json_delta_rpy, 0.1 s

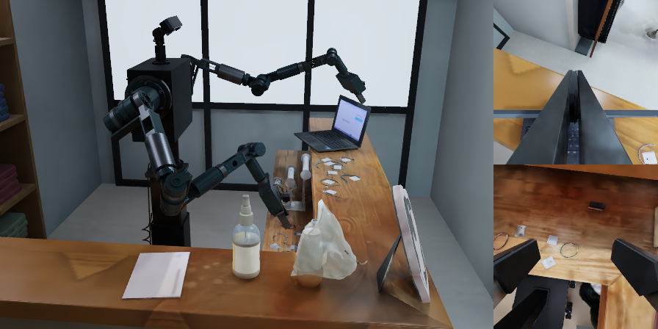R 492 -310 -43, 49 6 -87, 13 -99 1, 80. L 824 486 203, 56 23 -79, 38 -92 0, 0. Camera 518 -1837 712, -10 93 -34, 99 10 0

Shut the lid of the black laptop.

{"left": {"position": {"x": 0.2, "y": 0.3, "z": -6.6}, "rotation": {"roll": -0.1, "pitch": 0.5, "yaw": 0.4}}}
